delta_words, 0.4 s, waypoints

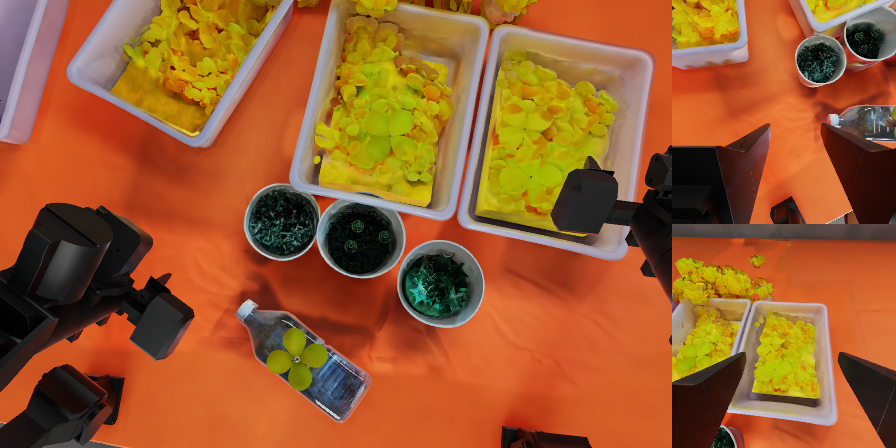R 321 555 153, 8 65 75, 99 1 -12, 85. L -209 630 57, 25 90 34, 81 -1 -58, 46. Camera 842, 1 99 17, 100 -1 0

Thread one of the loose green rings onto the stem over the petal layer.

R right 0 L left 35 up 10 away 3 tipaway 2 ccw 8 tipright 1 open 1
